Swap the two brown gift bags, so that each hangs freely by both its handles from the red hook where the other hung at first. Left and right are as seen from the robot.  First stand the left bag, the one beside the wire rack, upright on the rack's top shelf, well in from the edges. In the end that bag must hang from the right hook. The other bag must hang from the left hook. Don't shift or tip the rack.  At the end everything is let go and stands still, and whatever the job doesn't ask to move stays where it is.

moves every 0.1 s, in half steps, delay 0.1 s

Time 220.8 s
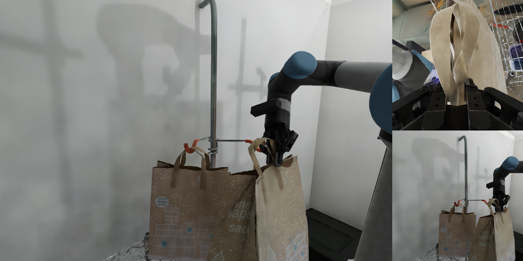C511 R558554410480579442436534569016

R535494498
R516496499
R508498499
hold
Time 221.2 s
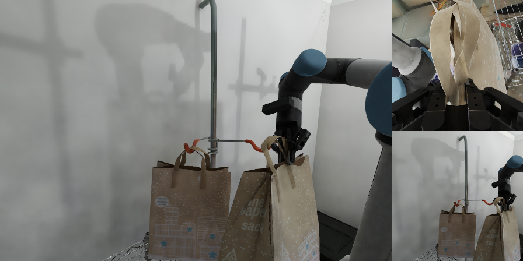C511 R564553410479579442436534569016

hold
hold
R503498514500498500490
R514492554502490499490
R534486611504478501490
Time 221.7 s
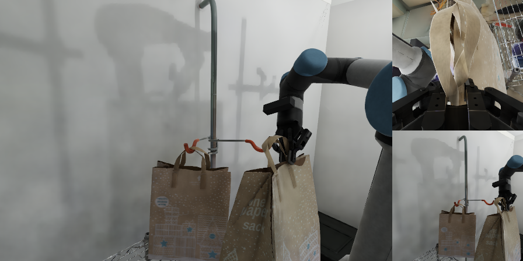C511 R565553410480579442436534568016

R556482675504466501490
R578488733505454502490
R568494697504462501490
R580508720503456501490
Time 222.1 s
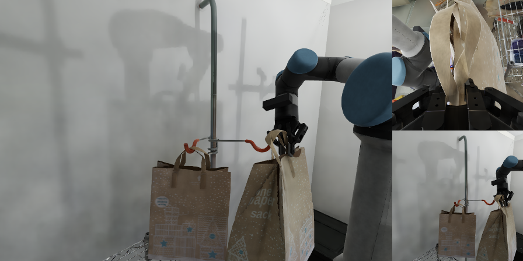C511 R571550428487580441428533561017

R589524729501454502490
R596538738499450503490
R577536687499462503490
R572542666499466503490
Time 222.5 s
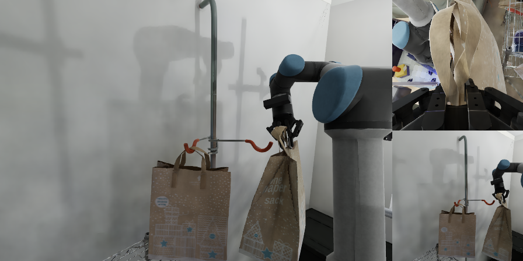C511 R581552454497580440417532546017

R556536625499474503490
R538528586499482503490
R523520555500488500490
R513512532500494500490
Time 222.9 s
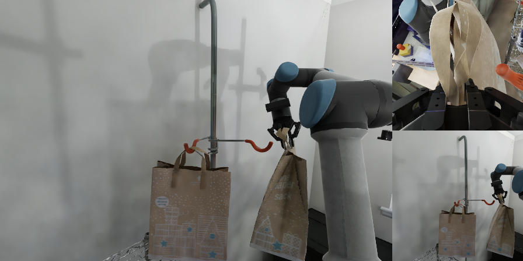C511 R588556470504580440412531536016

R506508517
R501506510
R500504506
R498504507
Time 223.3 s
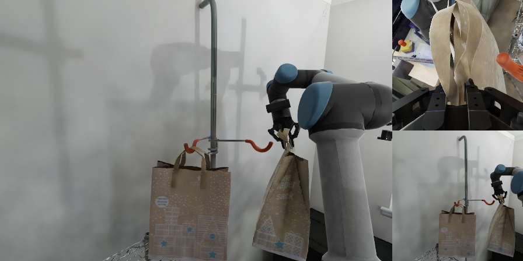C511 R590557473505580440411531534016

R499502504
hold
hold
hold
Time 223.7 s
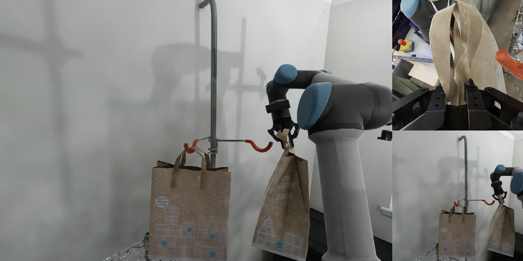C511 R590557473505580440411531534016

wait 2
R494506506
R488512515
R483518525
R484518522
R481520525
R480522528
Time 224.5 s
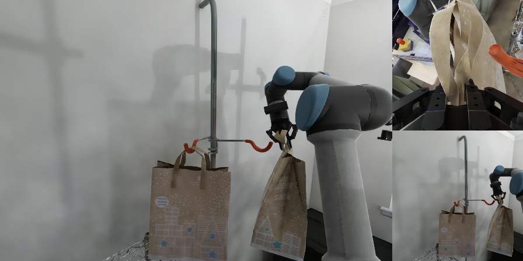C511 R588559476505580440411531534016

R476524529
R478522529
R476522527
R473522526
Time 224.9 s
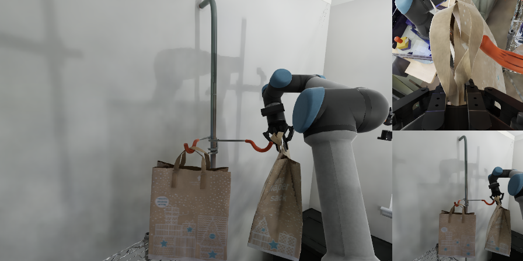C511 R586562479505580440411531534016

R469522527
R474518522
R472518522500498500490
R472518522
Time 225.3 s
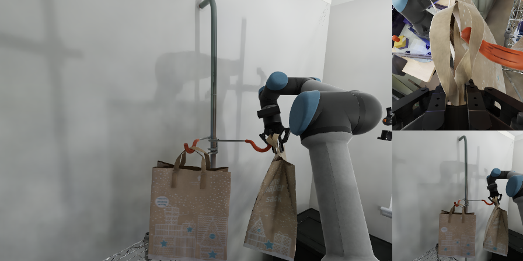C511 R583564482505580440411531534016

R470518523
R468518524500496500490
R466516524
R465516522498494501490
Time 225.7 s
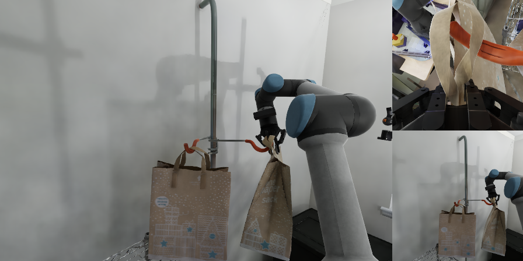C511 R580566485506580440411531533016

R469516521
R473516520497494499490
R477516519
R482514517
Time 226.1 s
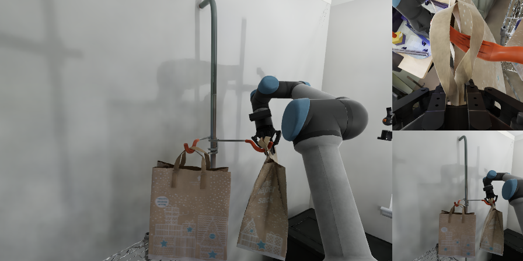C511 R576568488507580440410531531016

R486516513499496498490
R489516512
R491516510
R492516509499496498490
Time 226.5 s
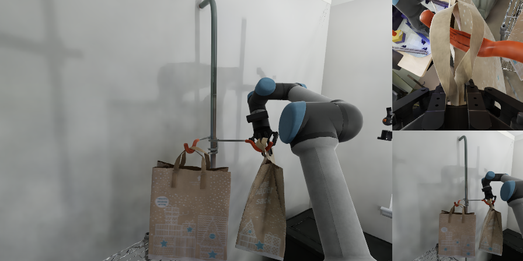C511 R574570490508579440410532530016

R494514508
R494514506
R496514506
R498514505499498498490
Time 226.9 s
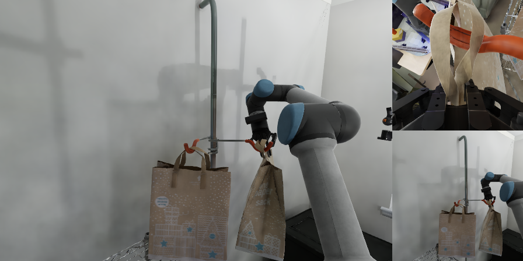C511 R574571490510579440410533528016

R497514503
R499514503
R498512501
R498512501497498499490
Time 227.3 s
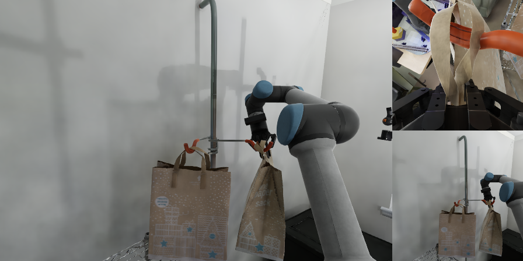C511 R573573491510579440410533528016

R498512501
R498512501
R498512501
R498512501499498498490
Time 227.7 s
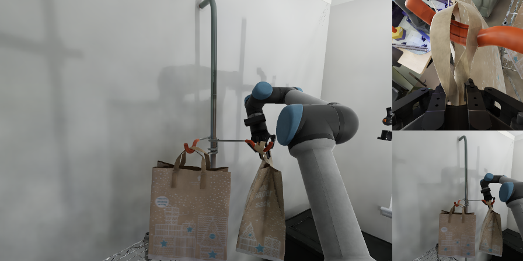C511 R573574491511579440410533527016

R498512501
R498512501
R498512501
R499512498
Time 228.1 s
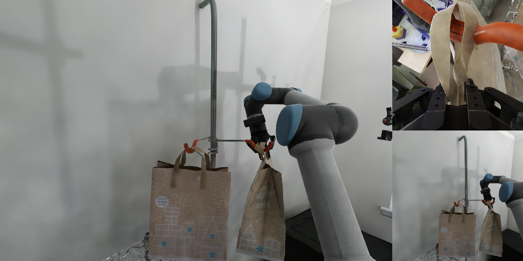C511 R573575492512579440410534527016

R499512498497498499490
R499510498
R499508498
R499506498
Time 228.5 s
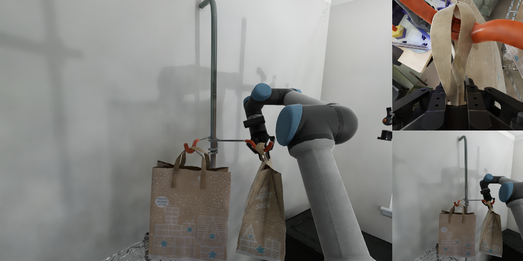C511 R573575492512579440410534527016

R499506498
R499504498
R499504498
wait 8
R501500502500500500514
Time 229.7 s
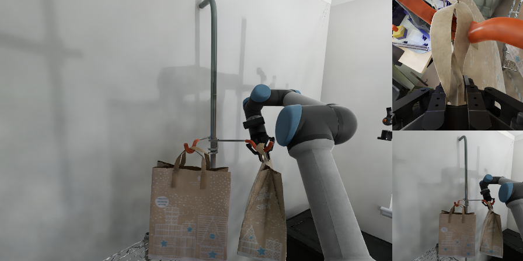C511 R573576491513578439410535526016

R501500502501500502509
R499498503501500502521
R499498503501500502521
R499498503501500504534
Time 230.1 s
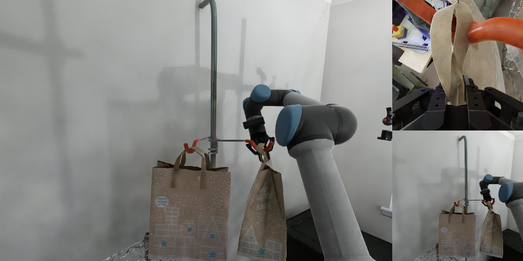C511 R573576491513578439410534525022

R499496503503500503523
R498496501504500505534
R498496501504500507529
R497494499503500508536
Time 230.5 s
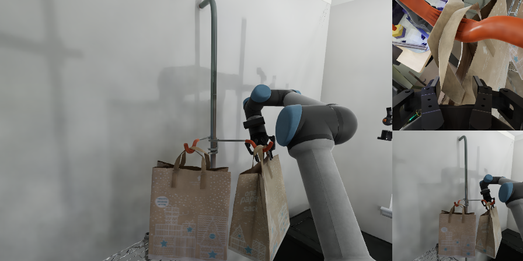C511 R573576492511579440409533526048

R497492499503500509530
R496492499503500509527
R496490499503500509519
R497480503503502509511
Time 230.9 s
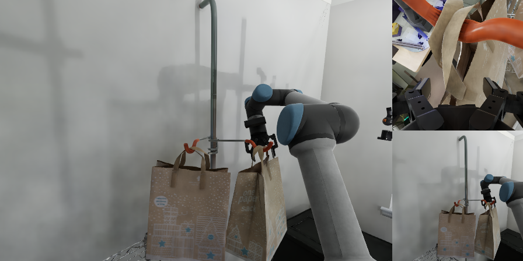C511 R572576492508580441408529526077

R500470506503502509500
R501460510503504509500
R503464508503502508500
R503464509503502508500
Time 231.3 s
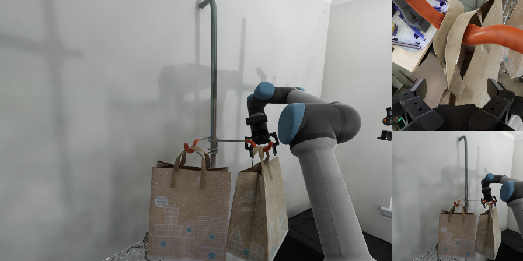C511 R572573493504581442407525527085

R506464511502502506500
R506460513504504507500
R506458513504504507500
R506460513504504507500
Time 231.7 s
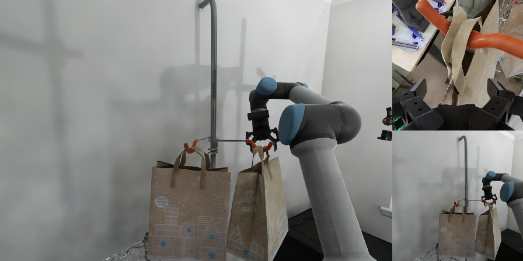C511 R573569494501582443407521529085

R510460509506504504500
R511460509508504504500
R513458508510502503500
R515456506510502505500
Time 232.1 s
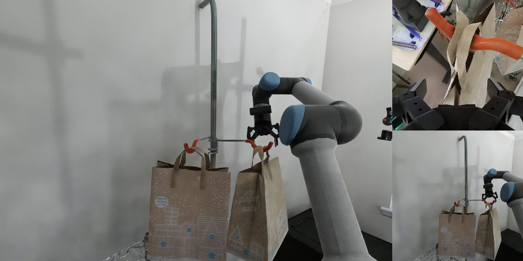C511 R574564496498584445407518531085

R516452505512502504500
R515456501510502503500
R516456499511502502500
R520456495513502502500
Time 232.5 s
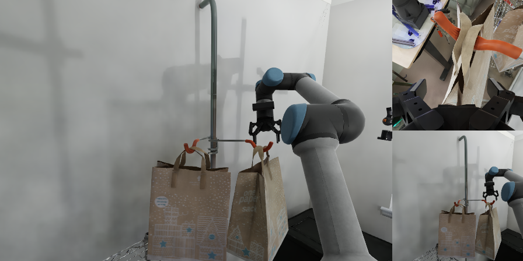C511 R575560497496586449406515532085

R521454495513502502500
R525454492515502501500
R523458492513502502500
R524458490513502502500
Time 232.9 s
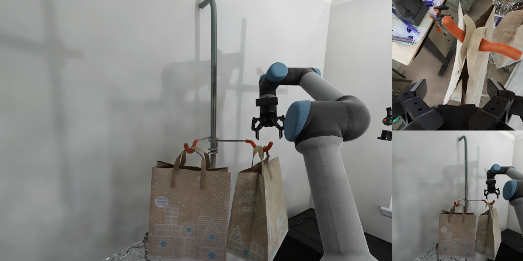C511 R578555497495588453407512534085

R524458490513502502500
R522462490513502502500
R516470492509502501500
R513480494506502500500
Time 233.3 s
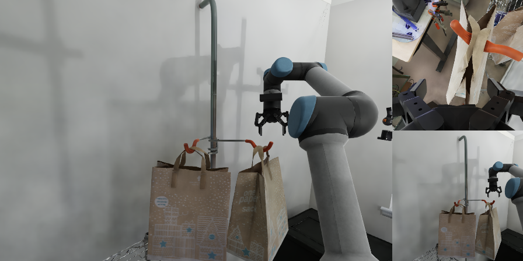C511 R581551496494591458407510535085

R506486494
R504492494
R502494495
R501496496
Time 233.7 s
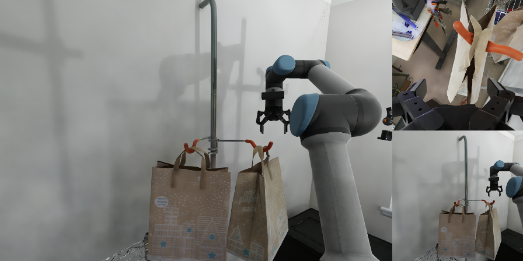C511 R582549496493591460407509536085

R501496496
R499498498
R499498498
hold
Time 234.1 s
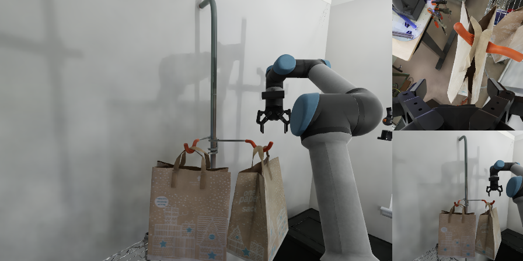C511 R582548495493592460407509536085

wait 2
R499512504503504501500
R501524508503508501500
R499534511505512502500
R499530511505512502500
R500534513505514502493
R501538515505514502493
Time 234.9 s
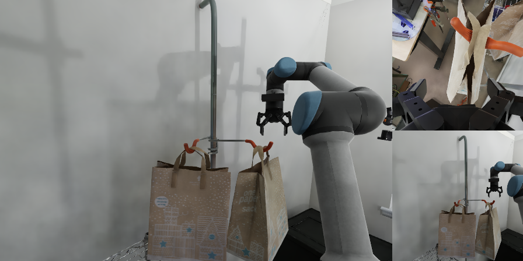C511 R582552496492592462408508540085

R501542515505516502493
R501544516506518504490
R501546516508518504500
R501538515505516502500
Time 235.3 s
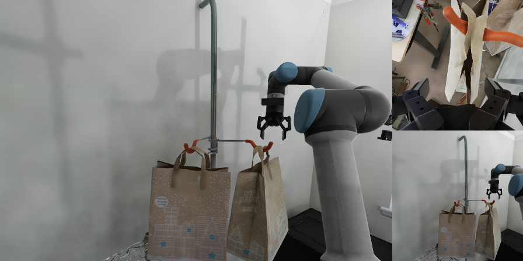C511 R582556498489593465411506545078

R501538515505516502495
R501540515505516502500
R501542515505516502500
R501546515508516504500
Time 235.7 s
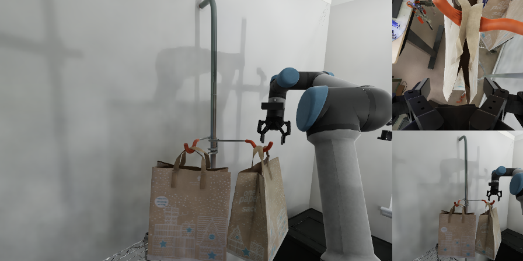C511 R582561499486594468414504551074

R503546514508516504500
R502542512505516502500
R501542510505512502500
R501544508504510501500
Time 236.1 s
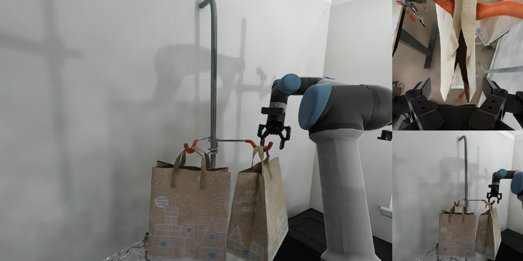C511 R582566501483594471418502557073

R500546506504508501500
R500548506504508501500
R499546504503506501500
R499548504503504501492
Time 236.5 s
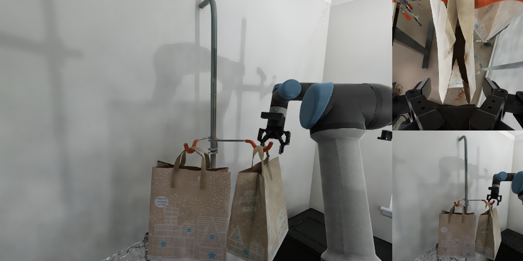C511 R582572502482595473420501560073

R499548503503502501492
R498548501503502501492
R498548501
R497538499
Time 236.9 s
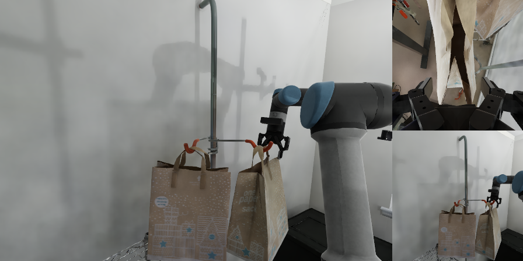C511 R582577502481595474421501561067

R494532502502496499500
R491526505500492500500
R489518506500488500500
R488514508500484500500
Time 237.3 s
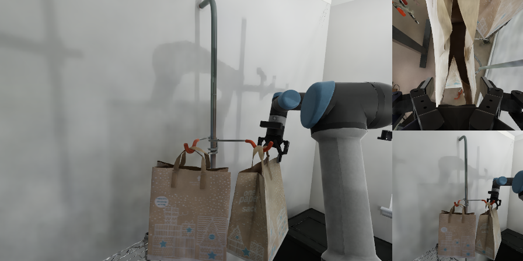C511 R581581502481595475420500560065

R486512509500484500500
R487508511500484500500
R487508511500484500500
R487506511500484500500
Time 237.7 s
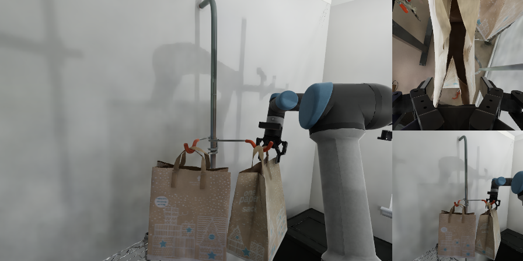C511 R580582502483595474416500555065

R487506511500482500495
R487506511498482501495
R487506511498482501495
R487506511498482501490
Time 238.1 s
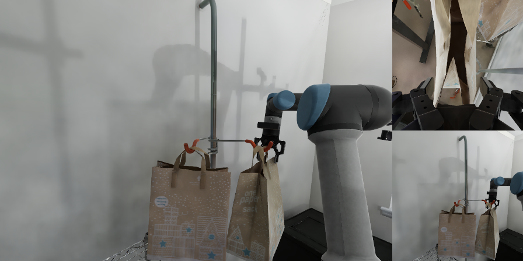C511 R578582503485595473413500549064

R487506511500484500500
R487506511500484500500
R485506512500484500500
R484506510500484500500
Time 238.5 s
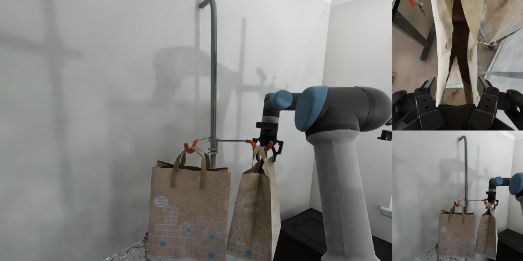C511 R577582504487595472410500543056

R488506508498486501500
R490506508498488501500
R490506508498488501500
R490508508500488500500
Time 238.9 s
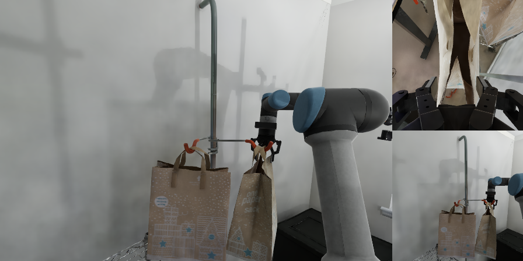C511 R576582505489595471407500538055

R490508508500490500500
R490508508500490500500
R492506507500490500500
R492506507498490501500
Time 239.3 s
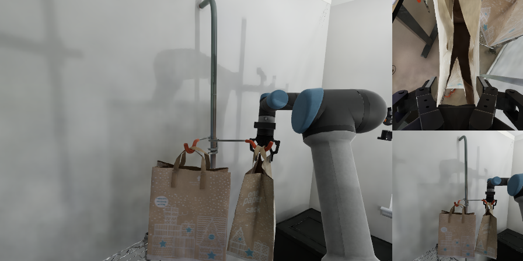C511 R575582505490595471406500534055

R491506505498490501500
R491506505498490501500
R491506505500492500500
R492506507500492500500
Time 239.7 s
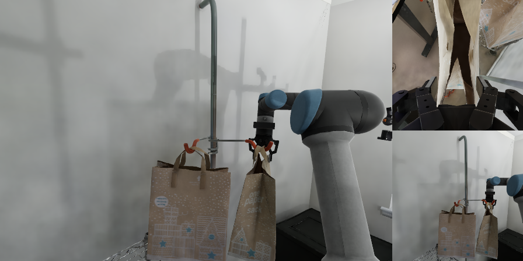C511 R574582505491595470405500530055

R492506507500492500500
R492506507500492500500
R492506507498490501500
R492506507498492501500
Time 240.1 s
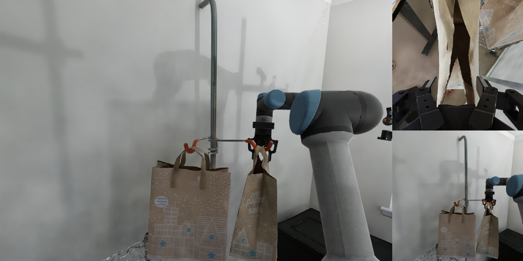C511 R573582506492595470404500528055

R494508506498494501500
R496508506
R497508503
R499506503
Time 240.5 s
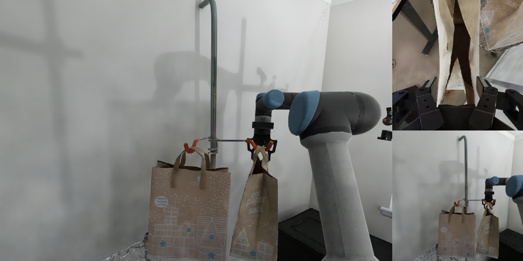C511 R572582506492595470403500525055

R499506503
R499506503
R499504503
hold
hold
